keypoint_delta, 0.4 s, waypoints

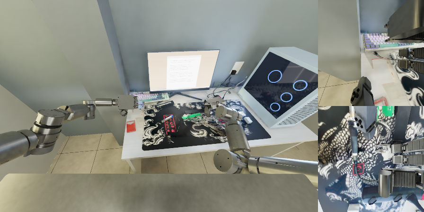R 407 654 553, 9 97 -21, -46 -15 -88, 60, tips -59 -58 142, -74 -124 141, -53 -148 141, -6 -90 64. L -198 611 556, -22 90 38, 82 -4 57, 94, tips -60 62 142, -80 166 130, -58 193 128, -11 105 32. Base. Camera 686, 1 72 69, 100 -1 0

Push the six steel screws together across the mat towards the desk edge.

R500500502501500505497499497t500500500i500499500m499499500r500500500 L499500501505500500497500496t500501500i500499500m500500500r500500500 B500500500
